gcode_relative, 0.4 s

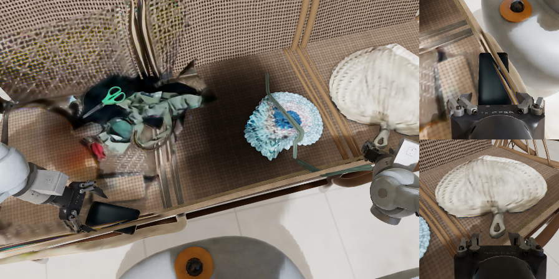R 356 -542 47, 55 -42 -72, -61 -79 -1, 53. L 370 196 16, -19 -39 -90, -90 44 0, 84. Camera 79 -11 994, 39 -10 -91, -25 -97 0

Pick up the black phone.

T1 G91 G1 X-1.5 Y14.8 Z7.3 A-0.1 B0.4 C3.9 S54.9
T2 G91 G1 X-0.4 Y-0.7 Z-3.1 A-0.1 B-0.1 C0.0 S43.9
